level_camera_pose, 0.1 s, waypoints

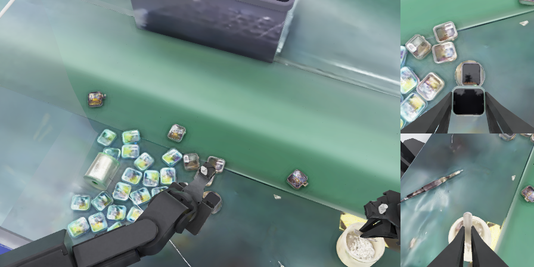R 325 919 301, -58 82 -4, -5 1 100, 8. L -2 997 391, 34 84 42, 78 -1 -62, 42. Camera 1054, 0 87 50, 100 0 0
R581730325442582496495501600008 L500749348534584542578499438042

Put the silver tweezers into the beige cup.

R581730325443582497494500600002 L500749348534584542578500438032
